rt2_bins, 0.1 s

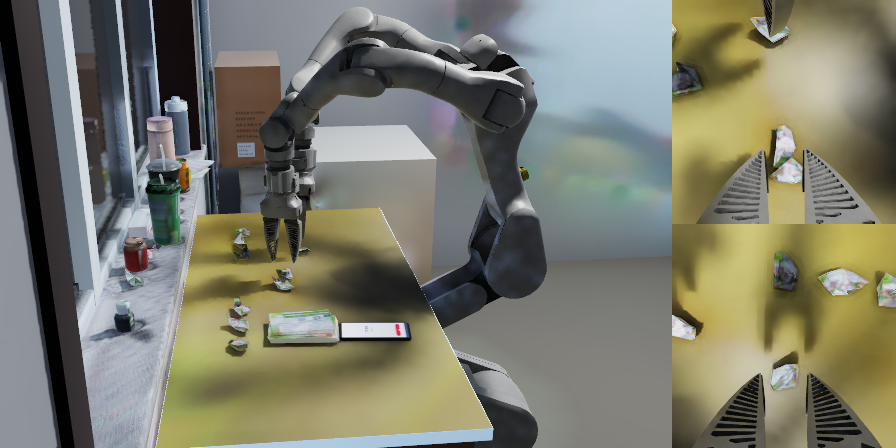R 445 -196 71, 5 1 -100, 18 -98 0, 56. L 489 -7 72, -2 -5 -100, -94 34 0, 47. Camera 531 1788 811, -9 -93 -34, -100 10 0

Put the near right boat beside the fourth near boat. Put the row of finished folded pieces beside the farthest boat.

0 127 129 127 129 129 125 132 128 127 126 128 128 124 155
